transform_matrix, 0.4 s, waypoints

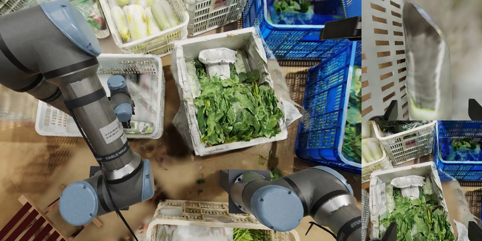R 382 -324 792, 47 2 -88, 2 -100 -1, 87. L 305 281 104, -39 3 -92, 92 -8 -39, 87. Camera 150 -14 1129, 16 2 -99, 2 -100 -1
right matrix: 0.881 0.016 0.473 0.382 0.009 -1.000 0.018 -0.324 0.473 -0.011 -0.881 0.792; gripper: 0.087
left matrix: 0.085 0.919 -0.385 0.305 0.996 -0.081 0.028 0.281 -0.006 -0.386 -0.922 0.104; gripper: 0.087

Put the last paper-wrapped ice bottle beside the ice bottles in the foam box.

right matrix: 0.881 0.017 0.473 0.382 0.009 -1.000 0.018 -0.324 0.473 -0.011 -0.881 0.792
left matrix: 0.085 0.918 -0.388 0.282 0.996 -0.081 0.027 0.285 -0.007 -0.388 -0.921 0.045
